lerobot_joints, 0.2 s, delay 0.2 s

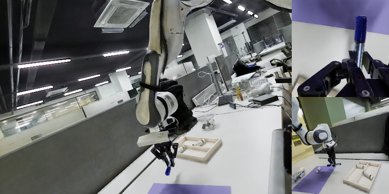R joints 11 32 -6 -119 9 152 68, 586 47 75, 2 1 -100, 94 33 2, 17. Camera 128 487 425, 70 -71 -5, -67 -64 -39
{"j1.pos": 10.9, "j2.pos": 31.8, "j3.pos": -5.6, "j4.pos": -119.3, "j5.pos": 9.5, "j6.pos": 151.8, "j7.pos": 67.7, "grip.pos": 20}

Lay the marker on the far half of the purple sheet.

{"j1.pos": 20.5, "j2.pos": 37.3, "j3.pos": -8.9, "j4.pos": -110.5, "j5.pos": 11.6, "j6.pos": 146.7, "j7.pos": 91.0, "grip.pos": 0}
